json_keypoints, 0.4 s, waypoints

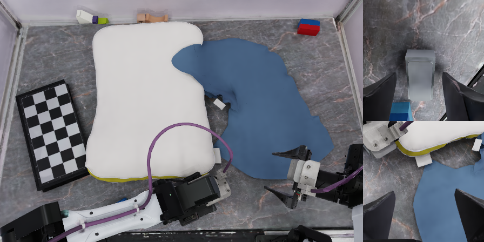R 179 -220 183, 36 85 -39, 93 -29 22, 77. L 123 -18 20, 13 -31 -94, -92 -39 0, 56. Camera 57 -14 884, 34 1 -94, -2 -100 -1
{"right": {"points": [135.3, -321.6, 229.5, 133.6, -205.5, 172.4, 223.6, -233.9, 194.1]}, "left": {"points": [107.0, 18.5, 133.1, 87.6, -32.9, 19.9, 157.5, -3.5, 19.9]}}

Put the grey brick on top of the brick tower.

{"right": {"points": [135.3, -321.7, 229.5, 133.1, -205.5, 172.1, 224.0, -234.2, 194.0]}, "left": {"points": [107.2, 18.1, 132.2, 89.9, -32.2, 18.9, 155.4, -4.6, 18.9]}}
